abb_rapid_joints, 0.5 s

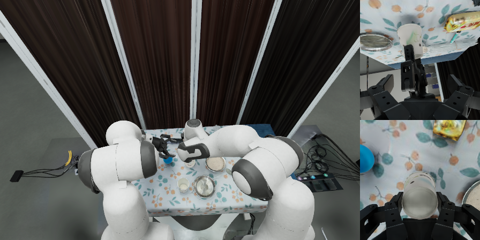R joints 29 18 3 -127 2 145 -29, 470 52 108, -1 4 -100, 24 -97 -4, 52. L joints 0 12 12 -134 -68 107 -70, 481 147 187, 5 -87 -48, 99 -3 15, 85. Camera -96 75 1107, 66 4 -75, 2 -100 -3
T_ROB_R: MoveAbsJ [29.2,18.2,2.6,-126.5,2.3,145.4,-29.1], vmax, fine, tool0;
T_ROB_R: g_MoveTo 51.6;
T_ROB_L: MoveAbsJ [-0.3,11.8,11.9,-134.2,-68.3,107.3,-70.1], vmax, fine, tool0;
T_ROB_L: g_MoveTo 84.5;

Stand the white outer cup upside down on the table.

T_ROB_R: MoveAbsJ [30.6,22.3,1.5,-126.1,-0.8,148.6,-26.2], vmax, fine, tool0;
T_ROB_R: g_MoveTo 51.8;
T_ROB_L: MoveAbsJ [-4.7,10.1,11.5,-131.2,-52.7,116.6,-70.5], vmax, fine, tool0;
T_ROB_L: g_MoveTo 84.9;
